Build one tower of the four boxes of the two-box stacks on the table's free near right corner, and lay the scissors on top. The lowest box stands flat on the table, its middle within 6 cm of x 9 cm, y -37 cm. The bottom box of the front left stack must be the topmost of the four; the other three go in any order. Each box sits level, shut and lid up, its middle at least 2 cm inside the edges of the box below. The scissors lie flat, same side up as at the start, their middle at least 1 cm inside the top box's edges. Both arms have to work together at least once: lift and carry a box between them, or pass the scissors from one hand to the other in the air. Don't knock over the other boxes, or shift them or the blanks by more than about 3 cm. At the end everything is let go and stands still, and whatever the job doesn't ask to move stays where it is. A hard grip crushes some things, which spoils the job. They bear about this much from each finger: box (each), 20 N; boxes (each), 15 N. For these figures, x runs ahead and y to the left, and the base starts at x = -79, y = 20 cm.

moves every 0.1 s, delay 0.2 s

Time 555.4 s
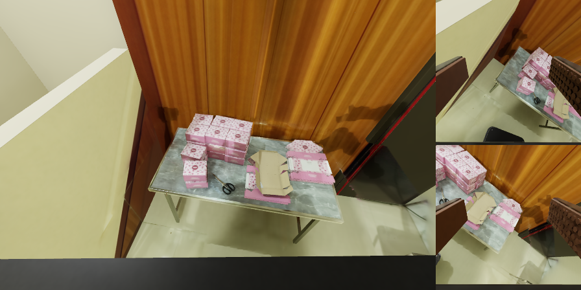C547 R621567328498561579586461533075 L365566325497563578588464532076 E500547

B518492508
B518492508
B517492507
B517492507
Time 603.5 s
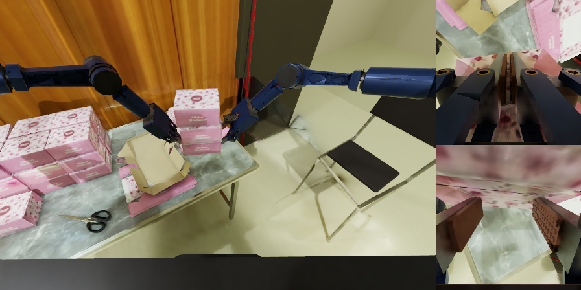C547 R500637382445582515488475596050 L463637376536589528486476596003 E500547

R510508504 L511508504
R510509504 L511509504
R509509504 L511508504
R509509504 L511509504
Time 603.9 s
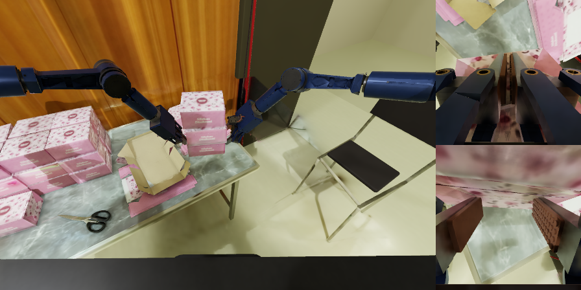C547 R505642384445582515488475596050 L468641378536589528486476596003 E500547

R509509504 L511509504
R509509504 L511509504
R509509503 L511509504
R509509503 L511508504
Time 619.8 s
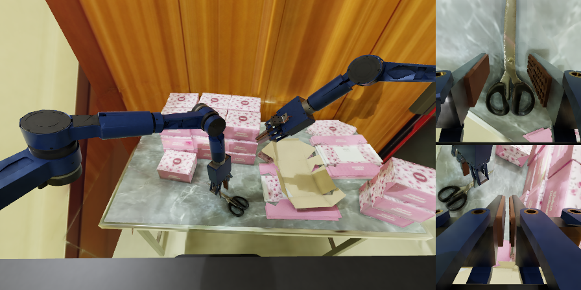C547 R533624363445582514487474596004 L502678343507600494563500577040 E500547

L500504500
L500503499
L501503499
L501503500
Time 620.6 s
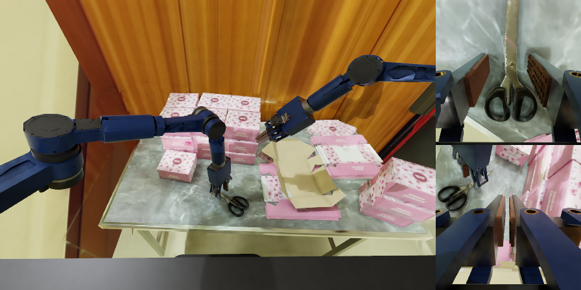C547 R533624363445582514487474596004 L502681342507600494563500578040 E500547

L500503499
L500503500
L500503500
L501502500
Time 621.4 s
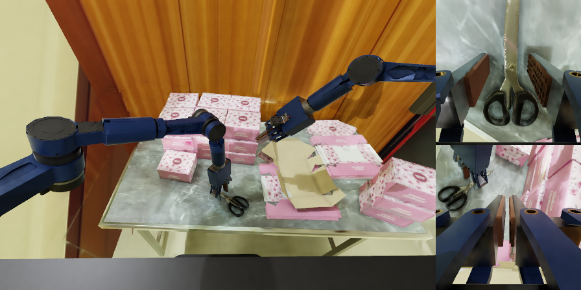C547 R533624363445582514487474596004 L502683342507600494563500578040 E500547

hold
hold
L500501500
L500502500
L500502500
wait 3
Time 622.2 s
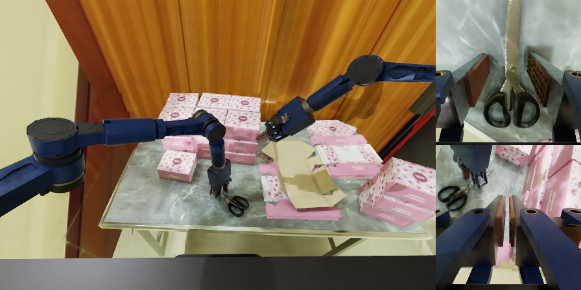C547 R533624363445582514487474596004 L502683342507600494563500578040 E500547

hold
L500502500
L500503500
hold
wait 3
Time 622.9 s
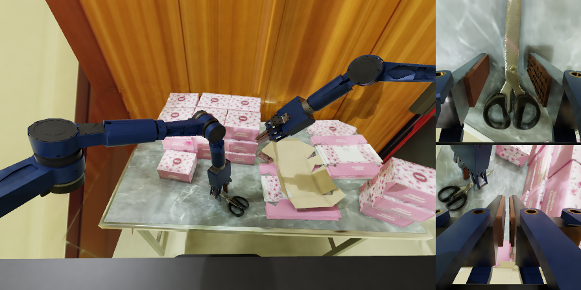C547 R533624363445582514487474596004 L502684342507600494563500578040 E500547

hold
L500502500
L500503500
hold
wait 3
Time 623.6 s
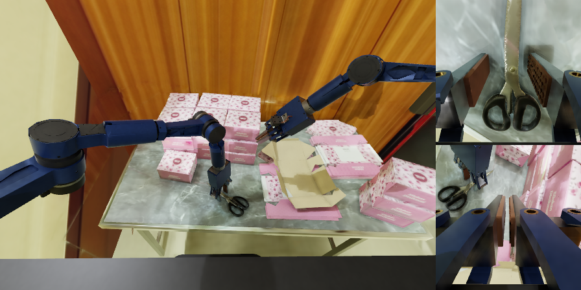C547 R533624363445582514487474596004 L502684342507600494563500578040 E500547

hold
L500499500500500500487
L500497500500500500487
L501497501500500500470
L501500500500500500479
L500501500500500500482
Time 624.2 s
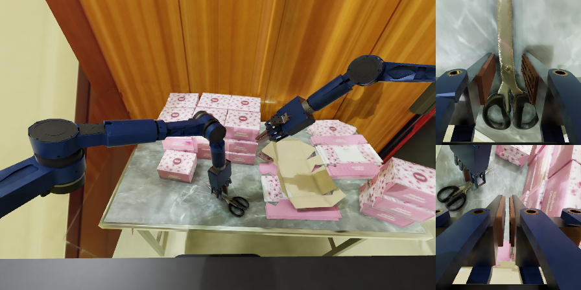C547 R533624363445582514487474596004 L502684342507600494563500577024 E500547

L499501500500500500482
L500500500500500500483
L500493502
L501486502
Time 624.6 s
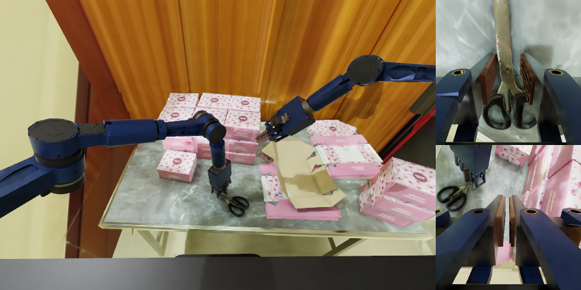C547 R533624363445582514487474596004 L502684342507600494563500577024 E500547

L498474511
L497464519
L491464524
L485467526
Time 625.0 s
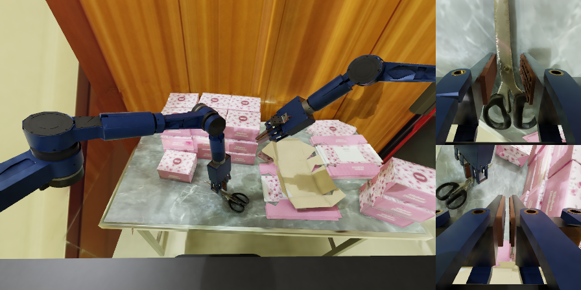C547 R533624363445582514487474596004 L501672347507600493563501577024 E500547

L480469525
L477470524
L477475520
L479480516
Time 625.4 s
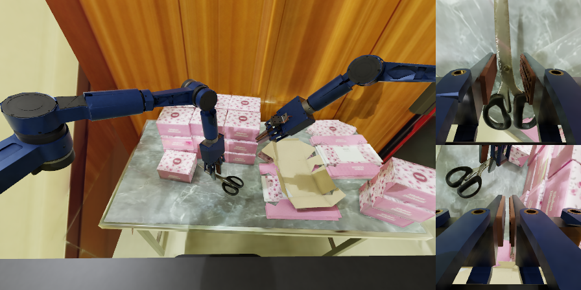C547 R533624363445582514487474596004 L493660356507600493563501577024 E500547

L488489509
L497497503
hold
hold
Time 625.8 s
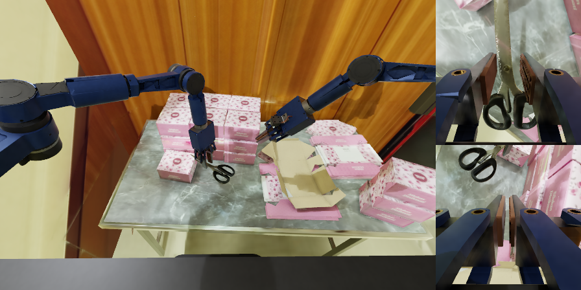C547 R533624363445582514487474596004 L487654361507600494563500578024 E500547

L494502502500498500490
L488503504500496500490
L486502505500496500490
L487502504500496500490
L487503504500496500490
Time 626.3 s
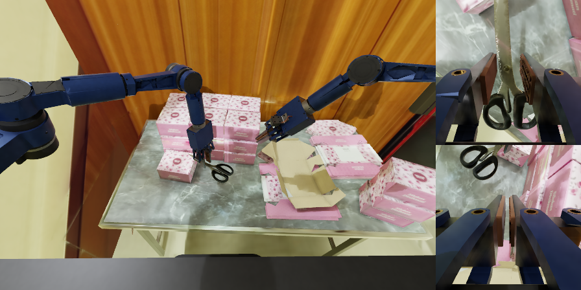C547 R533624363445582514487474596004 L484654361507600494560500580024 E500547

L487502505500496500490
L487502504500495500490
L487503504500495500490
L487503505500496500490
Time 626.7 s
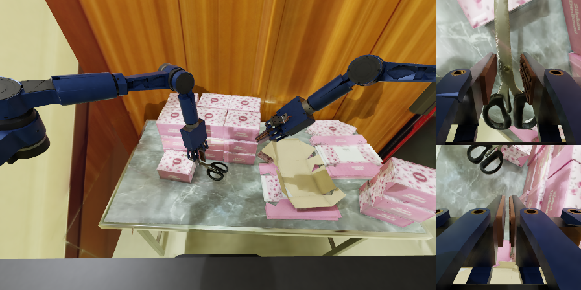C547 R533624363445582514487474596004 L479655363508600495555500584024 E500547

L487502505500496500490
L487502504500496500490
L487503504500496500490
L487503504500495500490
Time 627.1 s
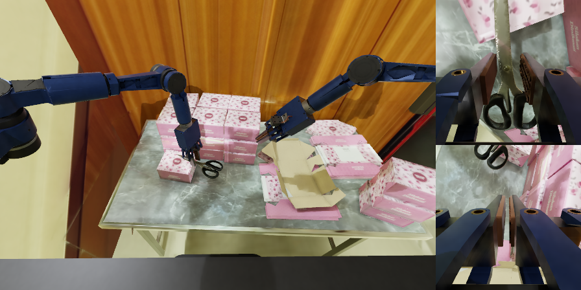C547 R533624363445582514487474596004 L473656365508600495549500587024 E500547

L486502504500495500490
L486502504500496500490
L487503504500496500490
L487503504500496500490
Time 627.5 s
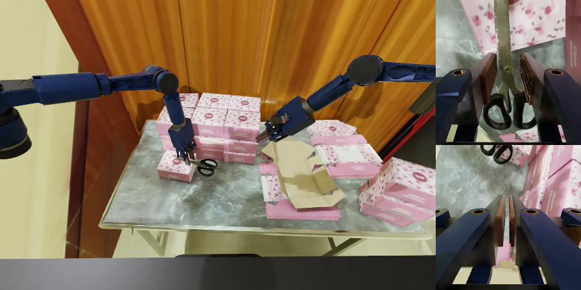C547 R533624363445582514487474596004 L468657366508600496543500590024 E500547

L487503505500496500490
L487503505500495500490
L487502504500495500490
L487502504500496500490
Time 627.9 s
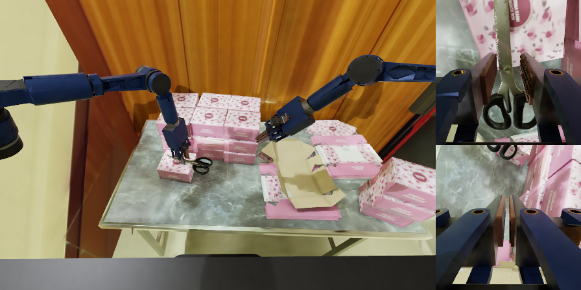C547 R533624363445582514487474596004 L462658368509600496536500593024 E500547

L487503504500496500490
L486504504500495500490
L487503504500496500490
L487504504500496500490
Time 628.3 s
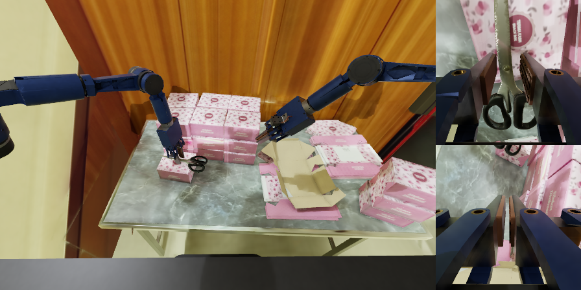C547 R533624363445582514487474596004 L456659370509600497530500595024 E500547

L487505504500495500490
L487505504500495500490
L488504503500496500490
L492507502
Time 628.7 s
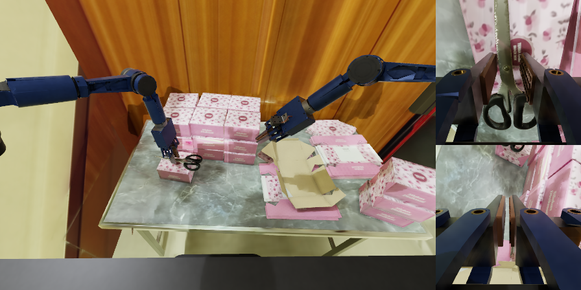C547 R533624363445582514487474596004 L451661372509600498524500597024 E500547

L495510501
L498510500
L499509500
L500505500500500500517
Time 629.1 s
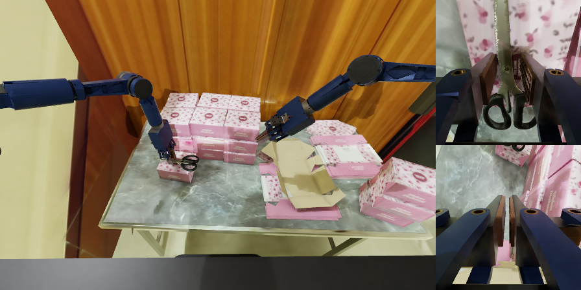C547 R533624363445582514487474596004 L448664372509600498522500598024 E500547

L500502500500500500517
L500501500500500500515
hold
hold
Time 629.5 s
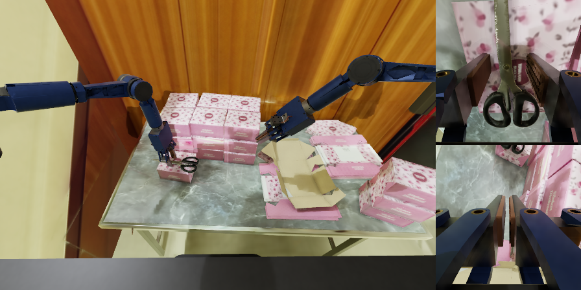C547 R533624363445582514487474596004 L448665372509600498522500598039 E500547

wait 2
L498489500
L498478500
L499481501500500497510
L499487501499499495510
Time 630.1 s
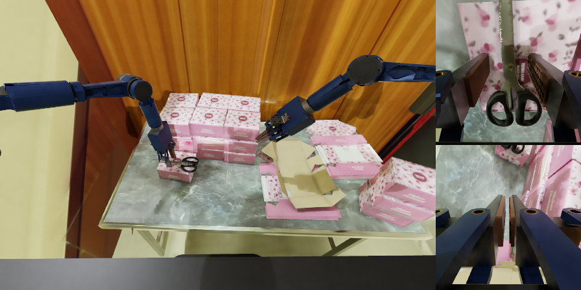C547 R533624363445582514487474596004 L448661372510599497522500598041 E500547

L495486499498499490507
L493483498497499486500
L486485496497498486500
L484487494497498487500
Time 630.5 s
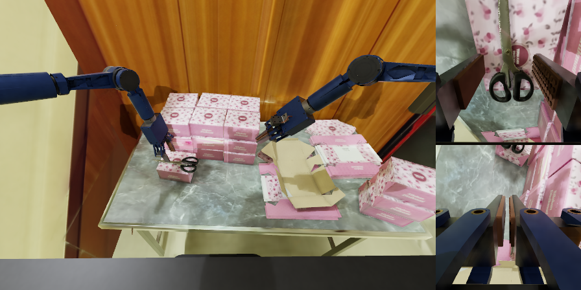C547 R533624363445582514487474596004 L447654372524597495522500598049 E500547

L485489493497498489500
L487491495498498490500
L492495497498499495500
L497500500
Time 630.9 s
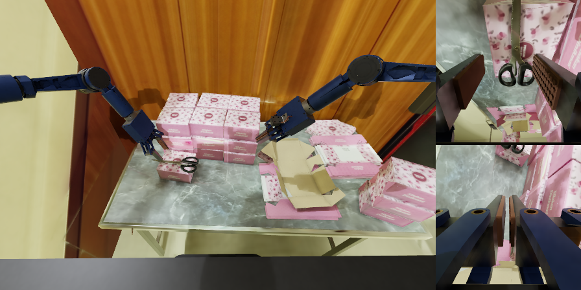C547 R533624363445582514487474596004 L441649369542590492519499598049 E500547

hold
hold
hold
hold
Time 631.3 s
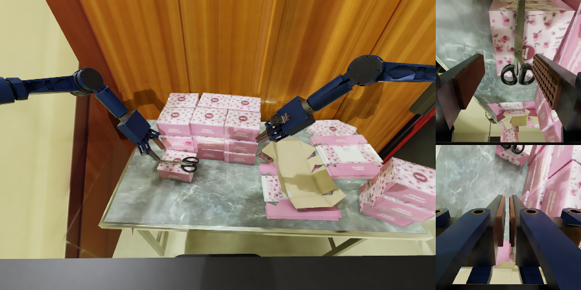C547 R533624363445582514487474596004 L441649369542590492519500598049 E500547

L496503502
L485510509498500497500
L473518517497499494500
L463523522497498493500
L461522521498499492500
L466518518500498493500
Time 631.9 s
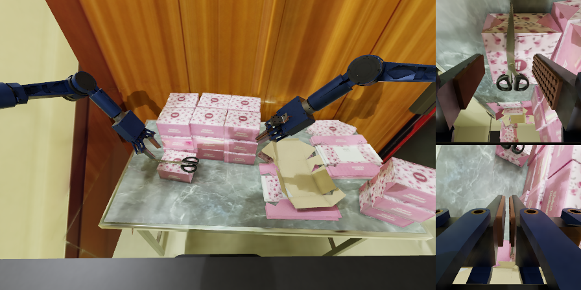C547 R533624363445582514487474596004 L430655376549586489520501598049 E500547

L477513511501498496500
L491505504
L498501500
hold
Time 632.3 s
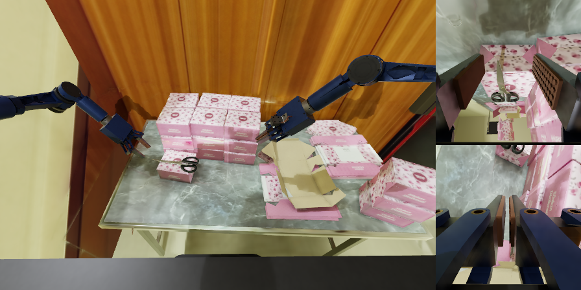C547 R533624363445582514487474596004 L420660380555583490518499598049 E500547

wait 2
R494504502499500501500
R481515507497502504500
R464529512494505506500
R450542513492508508500
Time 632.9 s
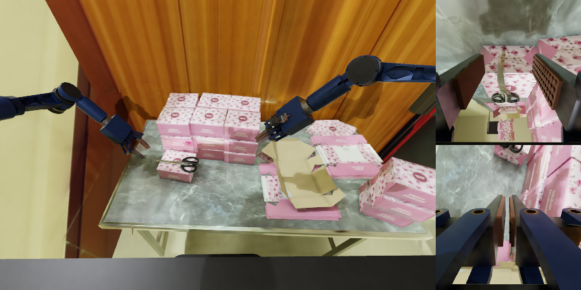C547 R530626365443581514490475596004 L420660380555583490518499598049 E500547

R439552509491509509500
R437557504490510509500
R438558497490510509500
R446553492491509508500
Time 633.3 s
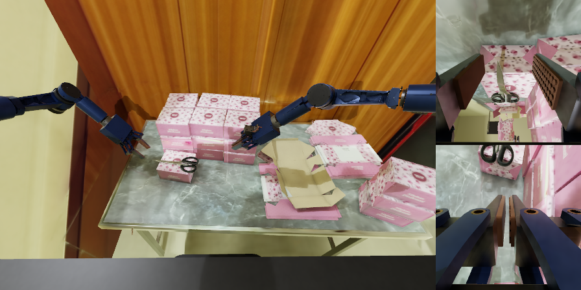C547 R506646371434574514506487599004 L420660380555583490518499598049 E500547

R457542489492508506500
R474525491495505503500
R490510495
R498502499
